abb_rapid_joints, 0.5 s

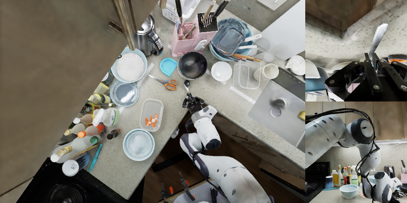R joints -22 46 1 -115 -6 210 4, 697 -247 29, 70 -21 -68, 29 96 0, 9. Camera 718 3 861, 5 -3 -100, -44 -90 0
MoveAbsJ [-22.4,46.3,1.5,-115.5,-6.5,209.9,3.8], vmax, fine, tool0;
g_MoveTo 8.5;

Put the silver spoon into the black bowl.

MoveAbsJ [-26.7,32.0,5.8,-110.8,-9.7,181.0,7.5], vmax, fine, tool0;
g_MoveTo 0.0;
